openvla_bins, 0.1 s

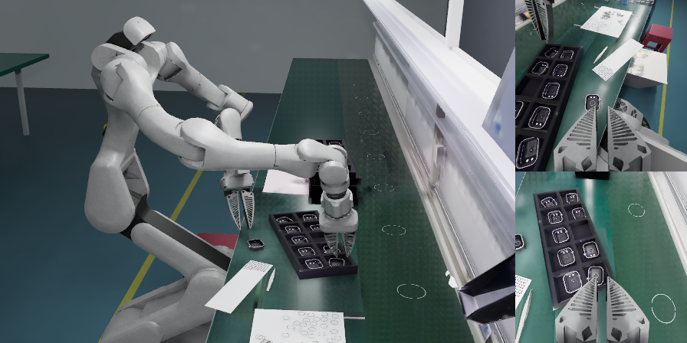R 238 227 1724, 15 73 66, 98 -4 -19, 20. L -43 166 1897, 16 98 -15, -94 10 -31, 24. Camera 870, 0 -94 -34

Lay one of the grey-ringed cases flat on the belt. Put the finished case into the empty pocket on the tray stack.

128 129 129 128 128 128 30 130 129 128 128 128 127 40
